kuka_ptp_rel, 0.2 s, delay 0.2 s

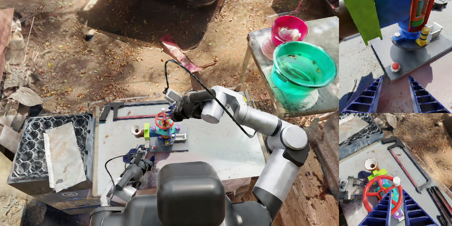R joints -91 -61 60 -103 -93 55 -84, 466 7 324, 35 61 -71, 86 -51 -1, 21. L joints 12 32 -23 -122 17 30 88, 358 119 51, 75 -43 -50, -50 -86 0, 49. Camera 18 17 1204, 44 -1 -90, -6 -100 -2

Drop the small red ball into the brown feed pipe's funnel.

R: PTP_REL {A1 0.00, A2 0.00, A3 0.02, A4 0.00, A5 0.02, A6 -0.02, A7 -0.07}
R: GRIP(19.8)
L: PTP_REL {A1 -2.62, A2 -1.60, A3 -0.61, A4 3.04, A5 -0.12, A6 -0.03, A7 0.31}
L: GRIP(29.5)
